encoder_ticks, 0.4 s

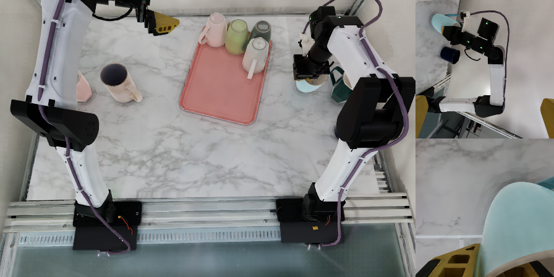R joints 1 117 97 -66 0 -1, 411 -308 85, 8 0 -100, 0 -100 0, 7. L joints -11 121 141 -65 63 -60, 428 58 377, 11 -94 -32, 26 -28 92, 93. Camera -34 7 810, 32 -1 -95, -2 -100 0
2055,3375,3157,1302,2045,2033,7,1918,3429,3648,1305,2768,1367,93

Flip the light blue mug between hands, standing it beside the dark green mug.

2056,3375,3157,1296,2043,2034,0,1918,3425,3645,1313,2769,1367,93
